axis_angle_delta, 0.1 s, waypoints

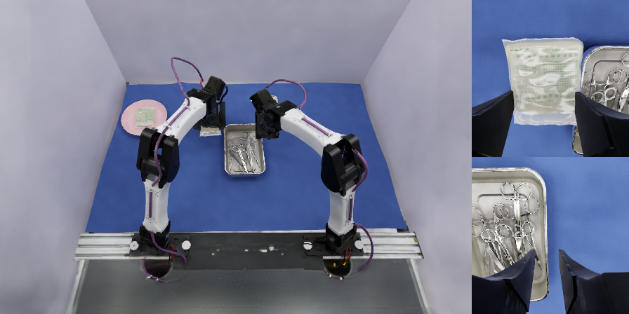R 398 -74 100, 47 2 -88, 4 -100 -1, 33. L 440 142 101, 43 4 -90, 5 -100 -2, 73. Camera -176 54 952, 49 -2 -87, 0 -100 2

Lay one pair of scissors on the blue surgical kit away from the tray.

right position: 0.6 2.8 -0.9; rotation: -0.15 0.98 -0.09 4.9; gripper: 3.2
left position: 1.6 6.4 2.0; rotation: -0.10 -0.59 -0.80 4.8; gripper: 3.1
